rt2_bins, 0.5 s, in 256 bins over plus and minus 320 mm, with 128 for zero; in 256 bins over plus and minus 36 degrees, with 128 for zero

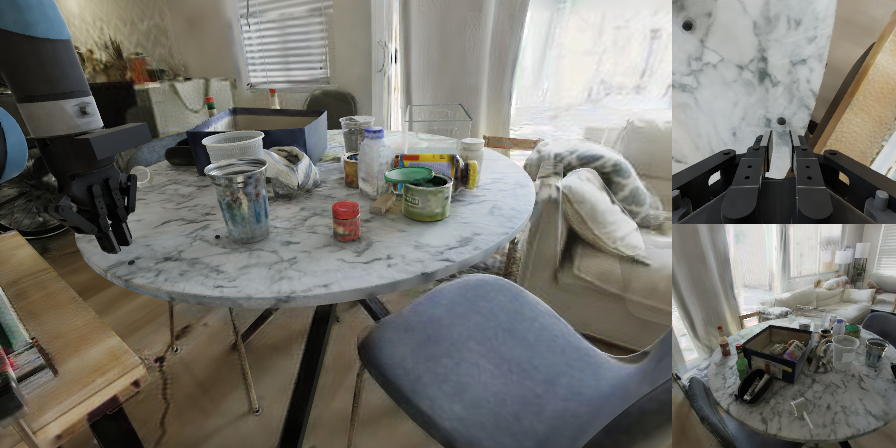R 220 -118 46, 0 0 -100, -89 -45 0, 16. Camera 100 -651 264, 68 58 -45, 62 -78 -6

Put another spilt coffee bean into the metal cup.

0 130 124 124 129 129 128 185
